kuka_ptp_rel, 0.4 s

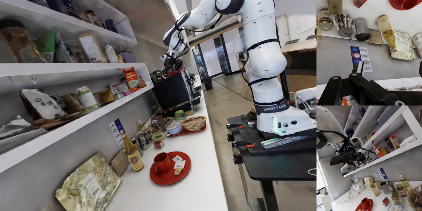R joints -1 -5 -33 -111 42 110 -74, 556 -198 502, 49 49 -72, -51 83 22, 84. Camera 235 762 530, 41 -89 -20, -88 -32 -36

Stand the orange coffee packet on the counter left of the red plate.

PTP_REL {A1 -7.72, A2 13.23, A3 -1.29, A4 14.40, A5 19.86, A6 -12.12, A7 -11.51}
GRIP(83.5)
